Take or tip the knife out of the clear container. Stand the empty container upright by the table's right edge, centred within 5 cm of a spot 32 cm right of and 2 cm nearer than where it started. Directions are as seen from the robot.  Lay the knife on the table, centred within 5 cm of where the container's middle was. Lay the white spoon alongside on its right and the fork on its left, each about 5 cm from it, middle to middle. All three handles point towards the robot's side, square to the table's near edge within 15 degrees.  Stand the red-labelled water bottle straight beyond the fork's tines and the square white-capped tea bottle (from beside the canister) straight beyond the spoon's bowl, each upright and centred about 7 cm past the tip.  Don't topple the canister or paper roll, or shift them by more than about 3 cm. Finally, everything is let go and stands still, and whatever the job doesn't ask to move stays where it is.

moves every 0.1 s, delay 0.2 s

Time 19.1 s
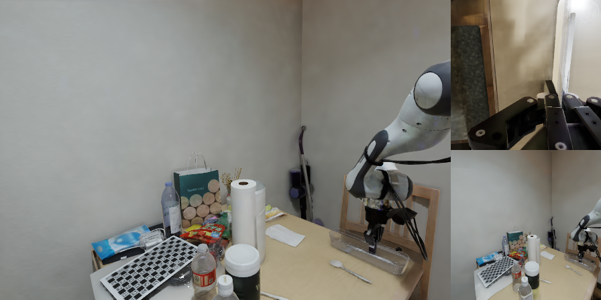C508 R634629440492600495419491442003e623486356

R498502498500500501510
R496502496
R495502496
R495502496
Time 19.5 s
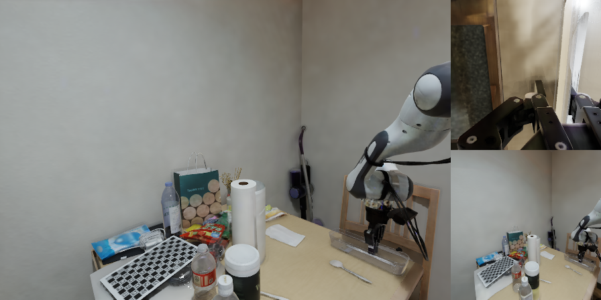C508 R636630441493600496419492442025e623487357

R495502496
R495502496
R495502496
R495502496
R495502496
R497494497499499501493
R498486498499499501493
R499475498499499501495
R502464498
R503453499
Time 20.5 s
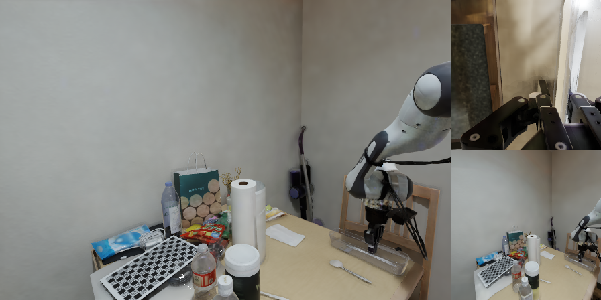C508 R635629441493600496419492442017e623486356

R503444497
R500444489499503500500
R497447480499506499500
R493457469499510498500
